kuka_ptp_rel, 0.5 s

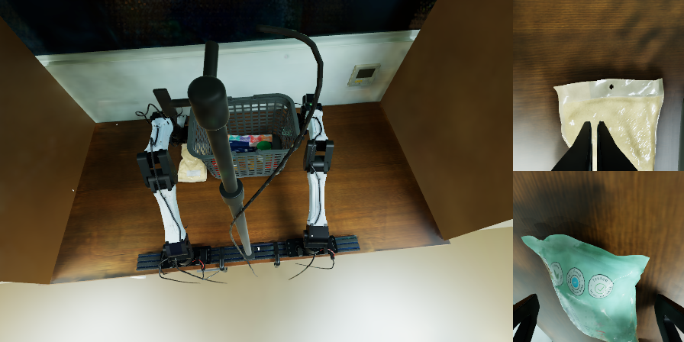R joints -7 158 148 -63 -15 92, 591 -272 29, 32 23 -92, -94 14 -30, 94. L joints 3 137 124 -62 6 6, 528 271 91, 27 -9 -96, -5 -100 8, 5. Camera -164 -29 1014, 47 -3 -88, -8 -100 -1

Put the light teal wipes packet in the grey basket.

R: PTP_REL {A1 -0.08, A2 -0.24, A3 -0.56, A4 0.42, A5 -0.19, A6 -0.18}
R: GRIP(41.9)
L: GRIP(3.7)
